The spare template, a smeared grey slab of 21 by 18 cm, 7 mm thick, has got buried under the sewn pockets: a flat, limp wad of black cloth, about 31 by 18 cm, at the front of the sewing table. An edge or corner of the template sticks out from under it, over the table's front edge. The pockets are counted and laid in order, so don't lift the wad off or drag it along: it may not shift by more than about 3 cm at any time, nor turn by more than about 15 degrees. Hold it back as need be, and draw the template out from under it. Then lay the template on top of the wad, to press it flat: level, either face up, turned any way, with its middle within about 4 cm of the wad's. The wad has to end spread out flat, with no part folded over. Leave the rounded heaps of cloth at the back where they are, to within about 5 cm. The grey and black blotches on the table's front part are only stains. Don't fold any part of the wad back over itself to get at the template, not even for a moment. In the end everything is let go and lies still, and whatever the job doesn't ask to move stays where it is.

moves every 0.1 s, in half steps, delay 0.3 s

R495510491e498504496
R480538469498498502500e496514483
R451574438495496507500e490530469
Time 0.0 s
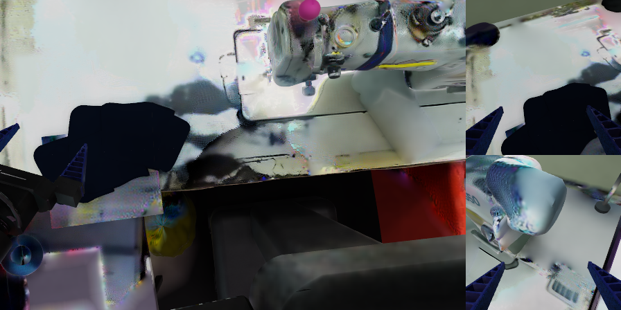C587 R666624283453556568581497559103e665549188 L436629258524561576595500470104e451574149

R416598413495492511500e483544456
R377610401496490516500e474556449
R337604402499488522500e466564446
R302586408503486529500e460572449
R278558423508484531500e453574452
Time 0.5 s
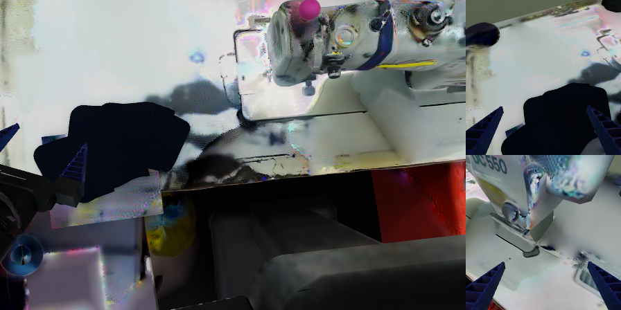C587 R654641269447556564578502562103e662555182 L436629258524561576595500470104e451574149

R269526440514484532500e450572460
R281494458516486532500e451564468
R310474473517488530500e456554477
R357466485515492522500e465542486
R416474492508496513500e479524491
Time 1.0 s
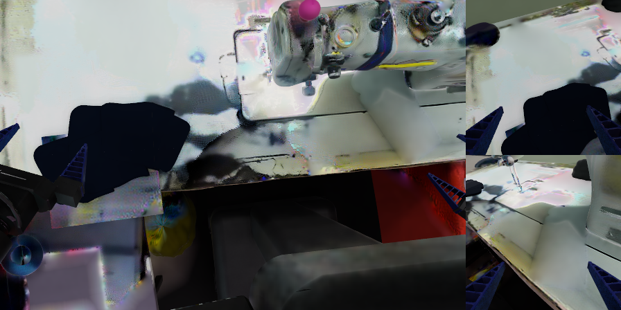C587 R602657249428537559567514573103e652572170 L436629258524561576595500470104e451574149

R466488498503498506500e490510497
R492496501
hold
hold
hold
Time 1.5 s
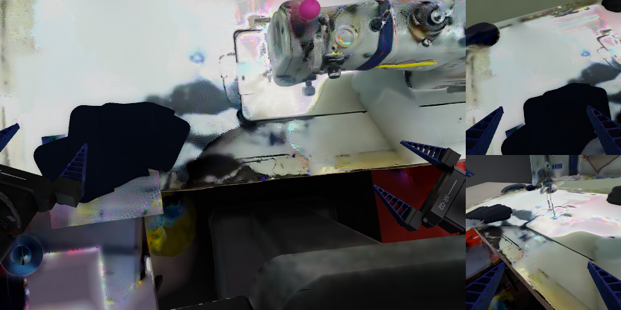C587 R577652246421521557561517578103e645580166 L436629258524561576595500470104e451574149

R494502503e500506502
R480508514e497518508
R460516527500502504500e496536520
R439520539499502506500e492552531
R418524543499498506500e489564541
R398522546499496508500e485572555
R380520542497492506500e482576566
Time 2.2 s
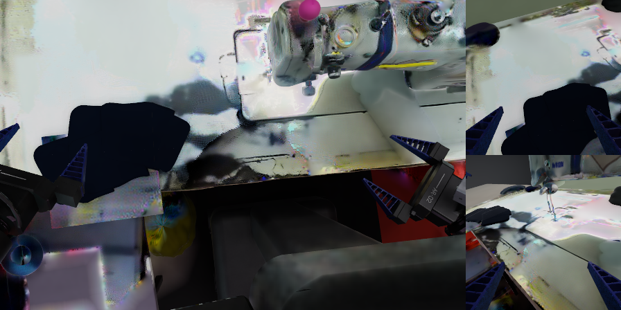C587 R571654250421520558561518577103e644586170 L436629258524561576595500470104e451574149

R365514534498488504500e479576578
R358508525500484502500e473572587
R356506511502480498500e468566595
R359502497505476495500e466556599
R369502482507474493500e464544596
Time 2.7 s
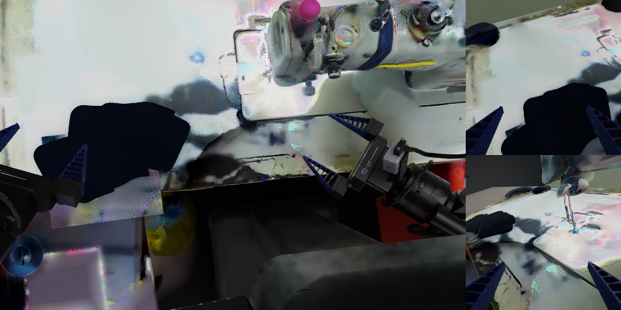C587 R546659260418518554557521579103e641602183 L436629258524561576595500470104e451574149

R386502474509476489500e463534592
R405508468510476487500e465524586
R425506469510478487500e468514579
R447510475512482487500e474508565
R462508479509486491500e478504546
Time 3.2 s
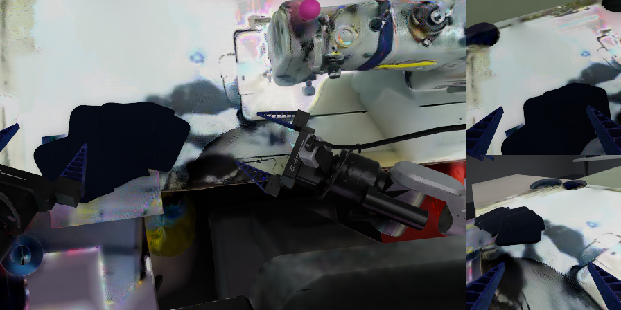C587 R509660258409522536539514591103e631616208 L436629258524561576595500470104e451574149

R479508487505492493500e487502527
R493504495e495500511
hold
hold
hold
